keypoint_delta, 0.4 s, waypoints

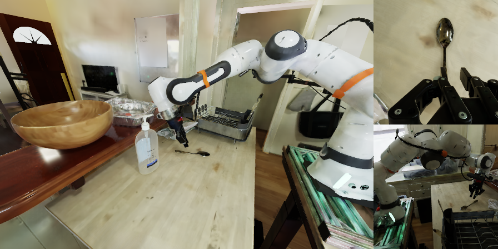R 11 393 595, 43 90 1, 0 1 -100, 26. Camera 464, 2 43 90, 100 -4 0

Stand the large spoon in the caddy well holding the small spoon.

R498559508500500491498499500
